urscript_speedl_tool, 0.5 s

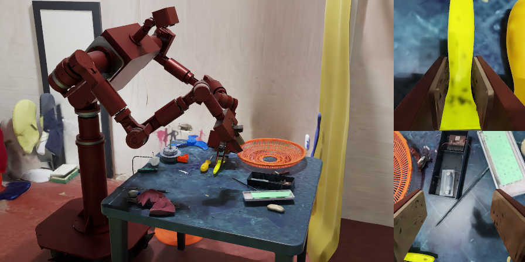R 172 639 1582, 55 83 1, -23 16 -96, 50. L 100 809 1783, -24 89 -40, -96 -14 26, 17. Camera 830, 0 34 94, 100 0 0

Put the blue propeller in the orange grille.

speedl(in_tool([0.000, 0.000, 0.000, 0.00, 0.00, 0.00]), a=5) # right
rq_move(83) # right
speedl(in_tool([0.005, 0.005, -0.015, 0.00, 0.00, 0.00]), a=5) # left
rq_move(153) # left
